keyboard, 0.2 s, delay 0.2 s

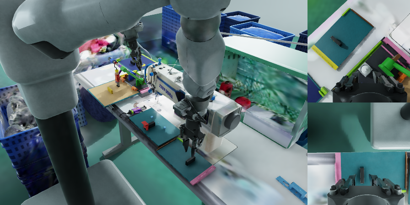R 133 639 590, 1 100 -1, -61 1 79, 33. L -76 601 1201, 24 97 -3, -14 0 -99, 35. Camera 711, 0 58 82, 100 0 0

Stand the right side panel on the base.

R> x1 L> a5 r19 s26 i3 e6 j2
